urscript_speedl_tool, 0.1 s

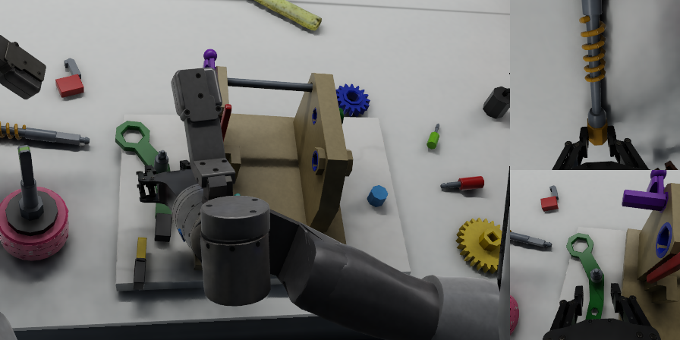R 29 688 472, -22 65 73, 96 0 28, 35. L -277 726 544, -20 98 0, -1 0 -100, 24. Camera 750, 16 81 57, 98 -19 0

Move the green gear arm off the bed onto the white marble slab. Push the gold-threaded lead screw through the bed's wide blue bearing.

speedl(in_tool([0.003, 0.002, 0.007, 0.00, 0.00, 0.00]), a=5) # right
rq_move(143) # right
speedl(in_tool([0.000, 0.000, 0.000, 0.00, 0.00, 0.00]), a=5) # left
rq_move(255) # left
